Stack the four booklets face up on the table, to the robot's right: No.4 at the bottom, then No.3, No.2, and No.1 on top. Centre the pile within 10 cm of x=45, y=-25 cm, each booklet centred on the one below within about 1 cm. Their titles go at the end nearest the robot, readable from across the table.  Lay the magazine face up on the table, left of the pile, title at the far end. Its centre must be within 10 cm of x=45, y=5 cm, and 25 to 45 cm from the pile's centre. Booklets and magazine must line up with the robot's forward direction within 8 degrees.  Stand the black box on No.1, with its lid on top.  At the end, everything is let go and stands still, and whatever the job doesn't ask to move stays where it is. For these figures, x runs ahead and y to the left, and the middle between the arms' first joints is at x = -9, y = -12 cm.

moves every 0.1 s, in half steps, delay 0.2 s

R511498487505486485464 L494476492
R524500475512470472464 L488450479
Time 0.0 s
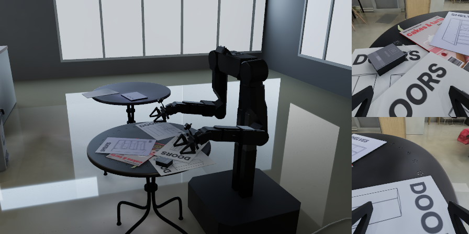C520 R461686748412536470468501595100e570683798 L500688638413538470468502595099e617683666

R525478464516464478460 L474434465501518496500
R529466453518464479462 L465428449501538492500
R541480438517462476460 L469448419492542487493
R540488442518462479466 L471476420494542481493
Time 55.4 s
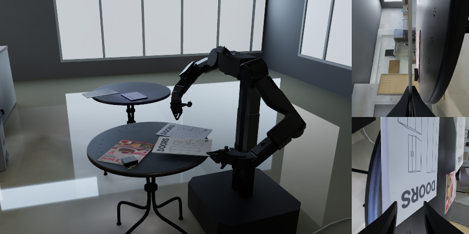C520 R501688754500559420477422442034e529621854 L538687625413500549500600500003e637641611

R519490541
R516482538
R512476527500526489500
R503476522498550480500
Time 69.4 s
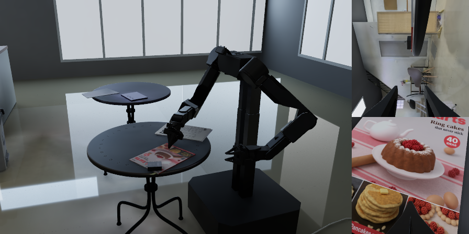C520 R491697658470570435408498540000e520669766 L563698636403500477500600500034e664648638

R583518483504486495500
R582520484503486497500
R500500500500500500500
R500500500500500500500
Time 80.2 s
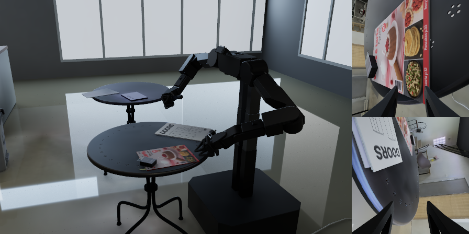C520 R482675778481518403471405488043e530609857 L526690631422557526562575524034e631627602

L558510516501500490500
L554502515500500489500
L546488538498502493500
L544486560501502492500
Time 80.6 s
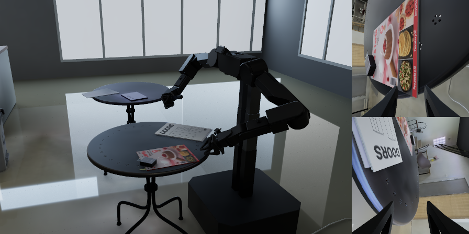C520 R482675778481518403471405488043e530609857 L533688633422557525562575524034e634622601

L552488603503514503500
L562488626498524516500
L573504642500528517500
L575514654504530518500
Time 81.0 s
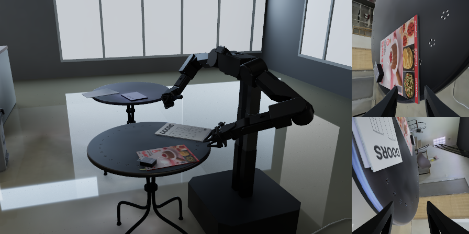C520 R482675778481518403471405488043e530609857 L538681645419552526557580518034e637619601

L570518656505528521500
L569524652506526519500
L564530650508524520500
L560536649505522521500
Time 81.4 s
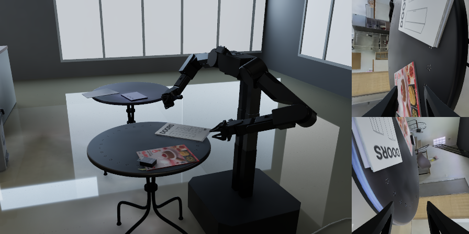C520 R482675778481518403471405488043e530609857 L549679672416535542540592502034e643629608

L551556643505522521500
L547578638506522519500
L528596618502520518500
L512604604502520520500
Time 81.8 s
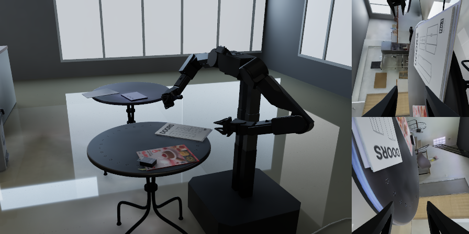C520 R482675778481518403471405488043e530609857 L557679701420512558514599499034e647647623

L493598568499510510500
L488594545496504494500
L504562525496502492500
L507538515498502495500
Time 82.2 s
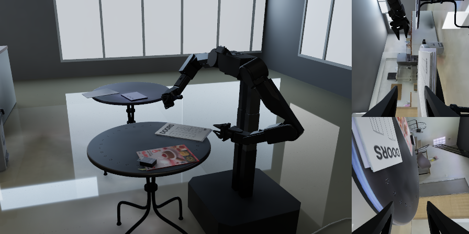C520 R482675778481518403471405488043e530609857 L557691718425497567497600501034e644663637

L511526510498502493500
L509524510498502493500
L509522510498502493500
L509522510498502493500
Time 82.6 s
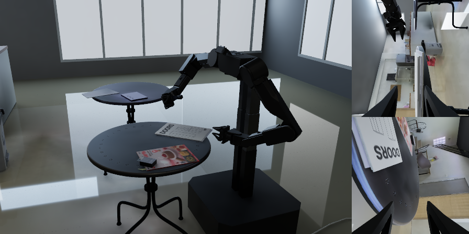C520 R482675778481518403471405488043e530609857 L556694719426498567497600501034e643665639

L507516509
L504510506
L502506505
L501504503
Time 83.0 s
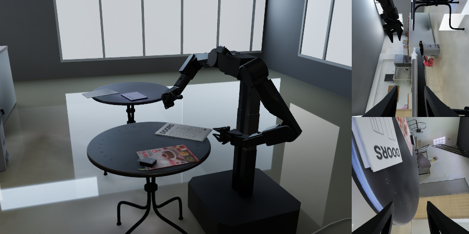C520 R482675778481518403471405488043e530609857 L557696720426500567500600500034e643665640

hold
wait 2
L490500511
L475500523
L463494532501500503491
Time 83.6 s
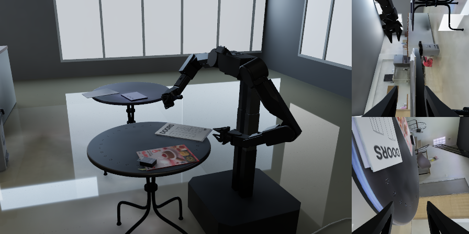C520 R482675778481518403471405488043e530609857 L557697721426501568501600500034e642666640

L459494532499500504491
L468498525499500502492
L476498519
L488500509499500502494
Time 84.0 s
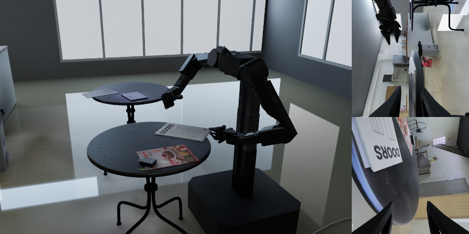C520 R482675778481518403471405488043e530609857 L551697727426501567501600500025e639670645

L495500502
hold
hold
hold
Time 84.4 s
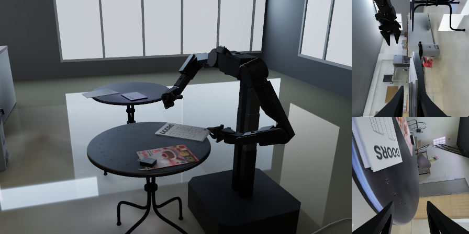C520 R482675778481518403471405488043e530609857 L549697729426501567501600500018e637672647

hold
L499498497500500500482
L499498497500500500482
L501498498500500500494
hold
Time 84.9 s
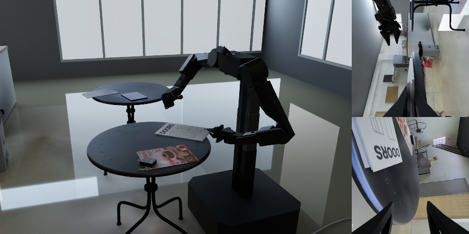C520 R482675778481518403471405488043e530609857 L549697729426501568501600500006e637672647

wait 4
L500486500
L500474500
R496502488495480507500 L498454493
R493502476492460516500 L496442486
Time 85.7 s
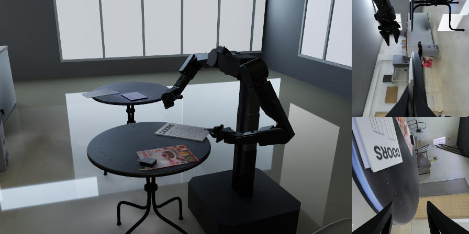C520 R482675778481518403471405488043e529610857 L549697729426502568501600499004e637672646

R467510461488460521505 L489426464503508503497
R464514451486462521505 L481416451503518503497
R466520441485462518505 L463416419497530509497
R468520434483460517500 L449416404498538512497
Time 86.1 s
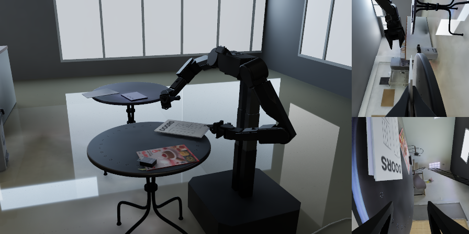C520 R483674773508510401484402488046e526618852 L548689727430503572505600501004e636669641

R475522427484464516500 L451446406496538511497
R484524424485468512500 L457472417495538509497
R497524442494482506500 L471508443497530503497
R500522451 L474536453493520502497
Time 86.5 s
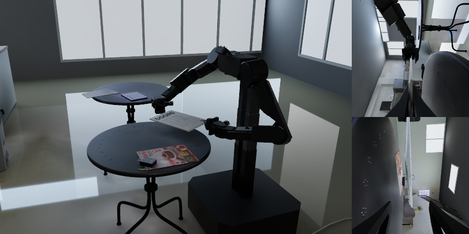C520 R480676760537501407497400498049e517633840 L542676712455499589501600502004e624660623

R507516479 L488532473497510497497
R508510490 L490518486
R507508492 L497504497
R507508492
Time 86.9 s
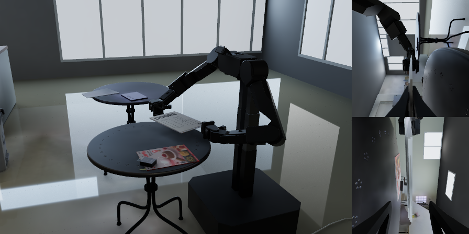C520 R479678754540500409500400500049e514638834 L538679704467500595500600500004e616658619

R507508492
R507508492
R505506491
R502502494
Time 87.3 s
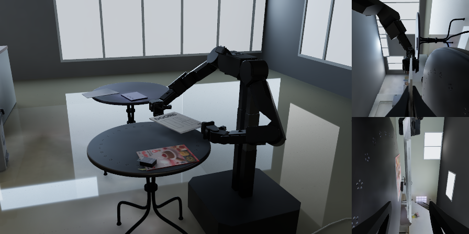C520 R479679754541500409499400500049e514638834 L538679704467500594500600500004e616658619

hold
hold
hold
hold
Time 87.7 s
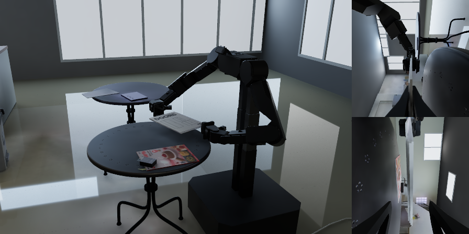C520 R480679753542500409499400500049e514638833 L538679704467500594500600500004e616658618

R509504486
R517506470
R528502457497498501490
R537496449496496501490
R534494457496496499489
R527494465496496499495
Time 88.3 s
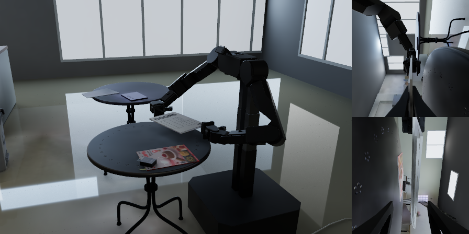C520 R481681748539502408501400498042e513639832 L538679704467500594500600500004e616658618

R517496481498498499493e493496495
R514498490e492494497
R511496500
R500488500
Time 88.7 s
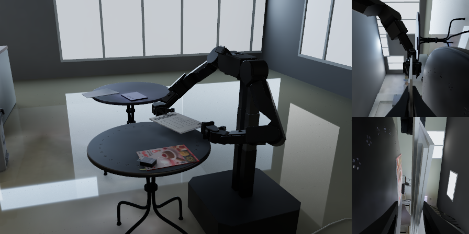C520 R485682742540502408501400499031e513640831 L538679704467500594500600500004e616658618

R500488500
R502490501
R499492502498500499470
R499496504500500500470
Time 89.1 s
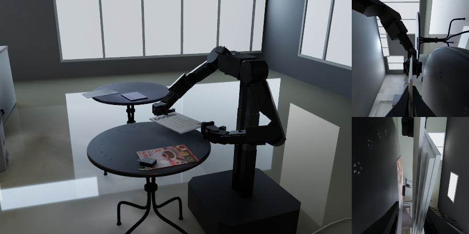C520 R485681742541501409501400499030e512640830 L538679704467500594500600500004e616658618

R499498504500500500485
R499500504500500500495
hold
R499502504
